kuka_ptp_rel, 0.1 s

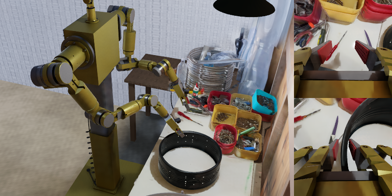R joints -74 111 -156 58 -12 -55 -145, 499 64 114, 43 33 -84, 62 -79 1, 26. L joints -87 -98 127 -105 28 87 -44, 489 312 157, 45 10 -89, 21 -98 0, 58. Torso joints 402. Base. Camera 748 -1384 1374, -25 79 -56, 95 31 0

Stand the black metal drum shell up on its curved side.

R: PTP_REL {A1 0.00, A2 0.00, A3 0.02, A4 0.00, A5 0.00, A6 0.01, A7 0.49}
R: GRIP(0.0)
L: GRIP(59.9)
